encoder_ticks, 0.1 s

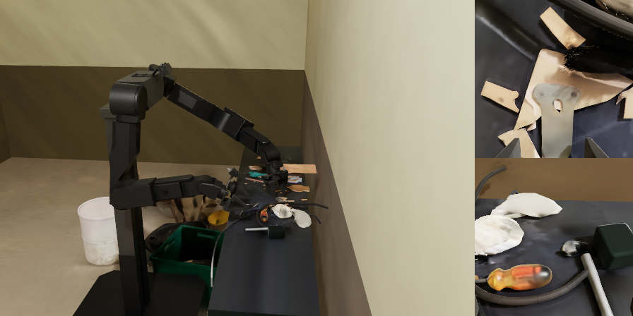R joints 4 6 -1 -104 -5 0 32, 441 -241 90, 93 -2 -38, -1 -100 3, 99. L joints 58 -6 -76 48 51 -16 -53, 565 -28 31, 24 -27 -93, -86 -50 -8, 41. Camera 539 -1710 803, -8 94 -34, 100 9 0
2097,2114,2031,863,1996,2053,2412,99,2711,1977,1178,2596,2630,1868,1440,41

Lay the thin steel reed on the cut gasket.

2097,2114,2031,863,1996,2053,2412,99,2714,1988,1163,2565,2621,1831,1463,40
